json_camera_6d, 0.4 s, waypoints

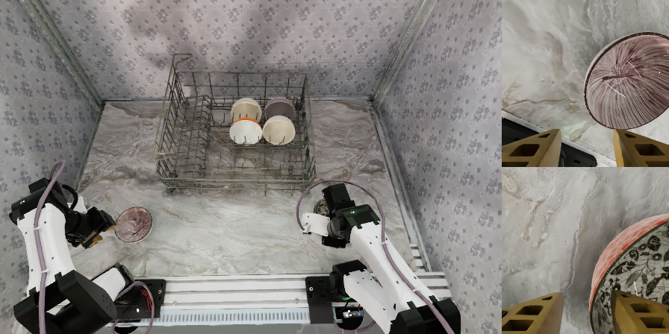R 242 200 867, 6 33 94, 21 -92 32, 33. L -408 184 803, 16 39 91, 72 -67 16, 34. Camera 902, -1 -51 -86
{"right": {"position": [0.242, 0.200, 0.867], "rotation": [-0.976, -0.181, 0.122, 0.211, -0.925, 0.317], "gripper": 0.033}, "left": {"position": [-0.408, 0.184, 0.803], "rotation": [-0.671, -0.630, 0.391, 0.724, -0.671, 0.162], "gripper": 0.034}}

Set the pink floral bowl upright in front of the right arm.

{"right": {"position": [0.238, 0.174, 0.801], "rotation": [-0.976, -0.186, 0.115, 0.212, -0.928, 0.306], "gripper": 0.034}, "left": {"position": [-0.407, 0.184, 0.802], "rotation": [-0.679, -0.623, 0.389, 0.718, -0.674, 0.173], "gripper": 0.034}}
